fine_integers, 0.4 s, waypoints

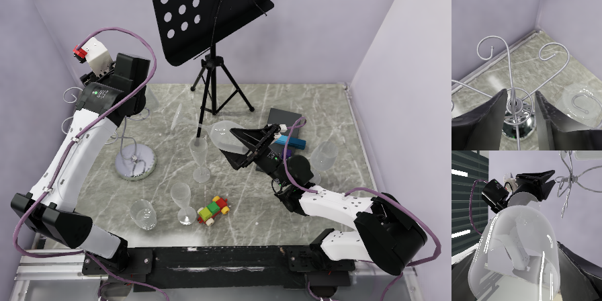R 242 -26 334, 61 72 34, 7 38 -92, 76. L 356 304 387, 65 70 -30, 74 -67 5, 35. Camera -180 5 966, 52 -3 -85, -2 -100 2
24176,-2556,33351,-11156,5384,-4429,7594,35595,30372,38728,-20137,-9402,-15185,3510

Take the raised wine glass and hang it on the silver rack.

24176,-2559,33363,-11153,5382,-4433,5610,34086,28029,41849,-21676,-9048,-14553,3636
